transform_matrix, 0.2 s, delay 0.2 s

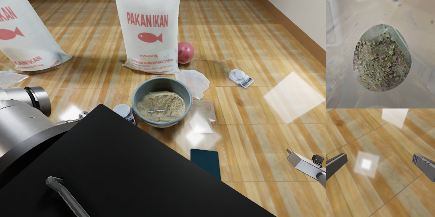R 655 -390 268, 73 2 -68, -1 -100 -4, 92. L 264 530 55, 16 -13 -98, -61 -79 0, 69. Base. Head 34 54. Camera 133 33 954, 47 33 -82, 56 -83 -1
right matrix: 0.682 -0.007 0.731 0.655 -0.032 -0.999 0.020 -0.390 0.731 -0.037 -0.682 0.268; gripper: 0.092
left matrix: 0.775 -0.612 0.160 0.264 -0.598 -0.791 -0.129 0.530 0.205 0.004 -0.979 0.055; gripper: 0.069
base: 0.000 0.000 0.000
head: 0.600 0.948

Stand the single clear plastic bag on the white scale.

right matrix: 0.683 -0.008 0.731 0.655 -0.033 -0.999 0.020 -0.390 0.730 -0.038 -0.683 0.268
left matrix: 0.774 -0.613 0.159 0.264 -0.599 -0.790 -0.129 0.530 0.204 0.005 -0.979 0.055; gripper: 0.016
